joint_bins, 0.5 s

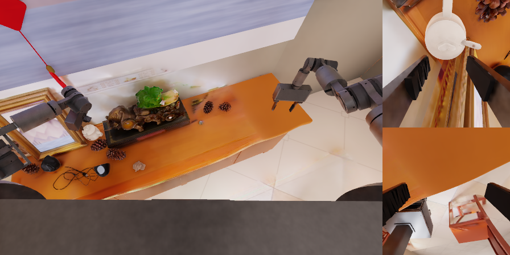R joints 166 -62 -132 6 41 78 -10, 705 -534 168, -13 1 -99, -7 -100 0, 96. L joints 51 50 -33 -62 -38 83 57, 601 617 146, 3 29 -96, -100 10 0, 47. Torso joints 178. Base. Camera 64 0 1036, 51 0 -86, 1 -100 0

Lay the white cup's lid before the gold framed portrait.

128 128 128 128 128 128 128 255 131 132 134 141 131 111 137 103 128 128 128 128
